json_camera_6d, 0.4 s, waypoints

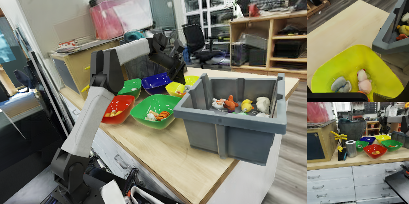R 138 -109 810, 87 37 33, 3 62 -79, 60. Camera 437, -22 -86 -46
{"arm": {"position": [0.138, -0.109, 0.810], "rotation": [0.492, -0.694, -0.525, 0.032, 0.617, -0.786], "gripper": 0.060}}

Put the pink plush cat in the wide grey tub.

{"arm": {"position": [0.192, -0.044, 0.846], "rotation": [0.566, -0.705, -0.427, 0.089, 0.567, -0.819], "gripper": 0.061}}
